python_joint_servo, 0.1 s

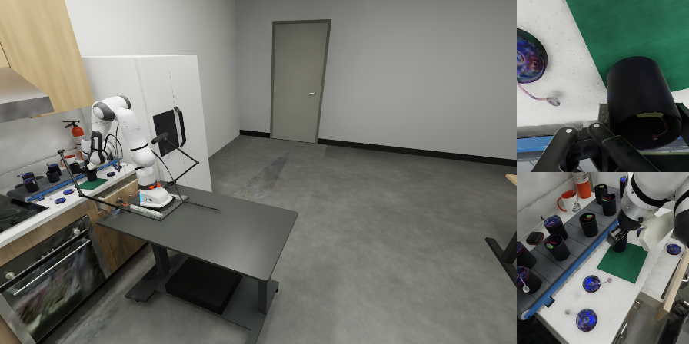R joints 66 7 -64 -153 -23 181 37, 515 37 238, 42 -7 -90, 17 99 0, 62. Camera -1264 1089 1081, 33 -83 -45, -93 -37 0
arm.servo_j([1.151, 0.120, -1.113, -2.670, -0.407, 3.159, 0.640])
arm.gripper.move(0.062)

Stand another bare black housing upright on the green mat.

arm.gripper.move(0.029)
